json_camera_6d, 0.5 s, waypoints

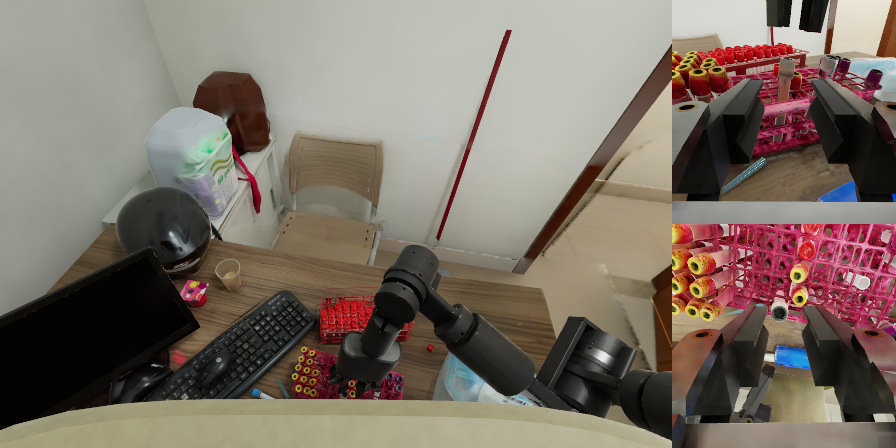R 30 338 664, -15 69 71, 99 17 4, 24. L -27 419 651, 56 -51 66, 83 42 -38, 31. Base. Camera 865, 1 -68 -73
{"right": {"position": [0.030, 0.338, 0.664], "rotation": [0.092, -0.704, 0.704, 0.985, 0.168, 0.039], "gripper": 0.024}, "left": {"position": [-0.027, 0.419, 0.651], "rotation": [0.081, -0.757, -0.649, 0.826, 0.415, -0.381], "gripper": 0.031}, "base": [0.000, 0.000, 0.000]}

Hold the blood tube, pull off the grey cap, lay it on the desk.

{"right": {"position": [0.025, 0.347, 0.671], "rotation": [0.094, -0.703, 0.705, 0.984, 0.172, 0.041], "gripper": 0.026}, "left": {"position": [-0.027, 0.419, 0.651], "rotation": [0.081, -0.757, -0.649, 0.825, 0.416, -0.383], "gripper": 0.032}, "base": [0.000, 0.000, 0.000]}
